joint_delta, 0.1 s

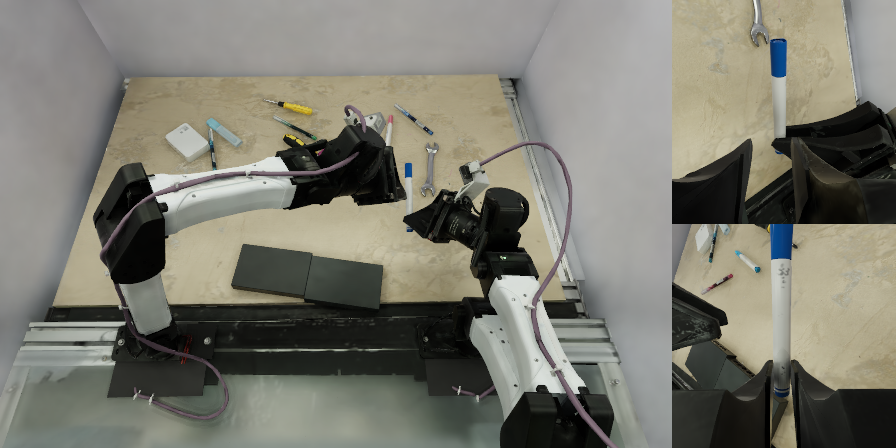R joints -3 35 16 -8 -37 23, 223 -200 119, 73 57 -38, 28 -76 -59, 14. L joints -62 106 85 -18 -8 -52, 249 -153 172, 49 -61 -62, -26 -78 57, 35. Camera -186 -36 830, 49 -1 -87, -1 -100 0

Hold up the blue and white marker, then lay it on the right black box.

R500500500500500500486 L499498499505498500499
